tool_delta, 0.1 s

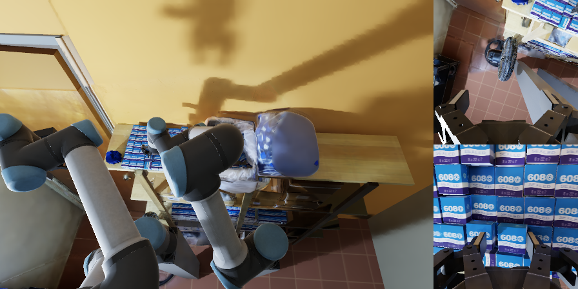R -305 1098 577, -22 98 1, 97 22 -5, 48. L -517 772 341, 0 100 3, 96 0 28, 85. Camera 1126, 0 86 51, 100 0 0

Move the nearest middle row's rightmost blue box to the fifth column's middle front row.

R499493499500500500501 L500500500500500500500
